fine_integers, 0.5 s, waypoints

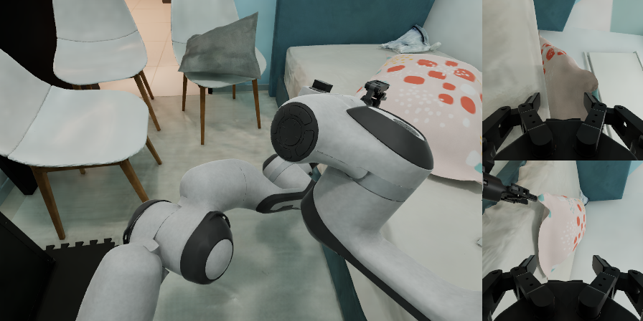R 423 -301 694, 60 -70 -39, 25 -30 92, 85. L 669 -383 446, 48 -81 34, -17 29 94, 67. Camera -6 9 1008, 71 -7 -70, -9 -100 1
42307,-30088,69380,18807,6862,4643,8481,66895,-38350,44596,11922,3276,4610,6679

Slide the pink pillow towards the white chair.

42307,-30091,69374,18814,6859,4657,8455,67257,-39071,44636,11899,3301,4632,6
